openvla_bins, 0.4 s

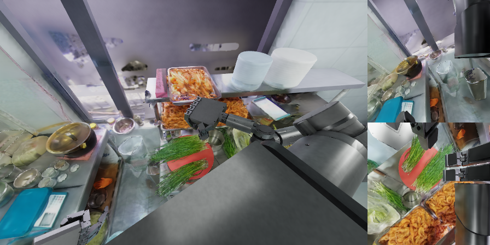R 82 37 650, 16 59 79, 16 77 -61, 41, tips -107 -47 146, -118 -88 146, -97 -107 148, -52 -80 41, -35 -101 41. L -522 449 557, -69 -23 69, 69 -52 51, 168, tips -105 4 160, -204 186 113, -181 211 113, -46 83 41, -28 103 40. Base. Head -32 48. Camera 1132, 0 -67 -74

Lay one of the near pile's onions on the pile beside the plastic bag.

128 143 144 128 128 128 61 128 128 128 128 128 128 128 128 128 128 128 128 128 128 128 128 143 145 128 128 128 255 128 128 128 128 128 128 128 128 128 128 128 128 128 128 128 128 128 128 128 128
